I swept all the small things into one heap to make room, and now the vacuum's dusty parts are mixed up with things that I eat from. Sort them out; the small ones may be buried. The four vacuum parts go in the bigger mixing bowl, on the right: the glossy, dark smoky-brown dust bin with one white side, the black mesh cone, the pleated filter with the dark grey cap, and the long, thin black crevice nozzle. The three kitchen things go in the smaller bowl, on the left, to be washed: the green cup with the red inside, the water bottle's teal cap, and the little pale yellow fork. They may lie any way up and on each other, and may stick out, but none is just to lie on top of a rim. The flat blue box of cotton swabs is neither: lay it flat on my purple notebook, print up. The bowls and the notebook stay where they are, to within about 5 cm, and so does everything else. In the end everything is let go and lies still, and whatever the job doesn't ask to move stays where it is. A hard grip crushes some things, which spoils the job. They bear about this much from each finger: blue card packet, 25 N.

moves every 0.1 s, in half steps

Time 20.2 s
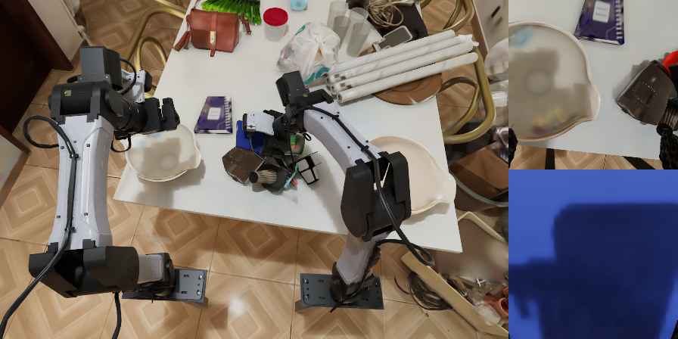C563 R508682363452586516503483599078 L448644352521585548597475503094

R460422582561506556500 L595512490476508442500
R463412570563504555500 L595504484473508441500
R468402563563502555500 L595500482471506440500
R472392549565500555500 L592498479467506441500
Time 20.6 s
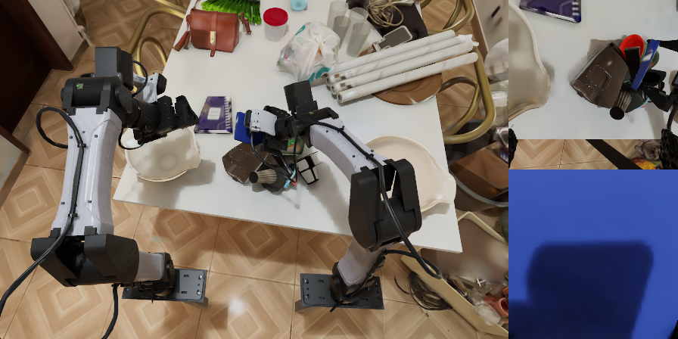C563 R505680369437570535511464593078 L462646351545582536586450505094

R476384542567496554500 L589494477465506441500
R481378528568494552500 L587488476463506442500
R484372517570492551500 L584482475461506442500
R490368501572490549500 L580478474460504445500
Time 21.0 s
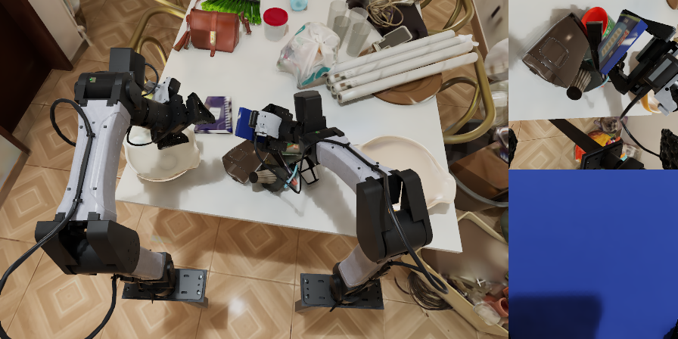C563 R504675371428552545518451585078 L472645349562574525574434511094

R495364489572488549500 L577474470460504445500
R501360473573486546500 L572470470458504445500
R503360460574484544500 L571468470456504446500
R506362440576482541500 L567468471452504445500
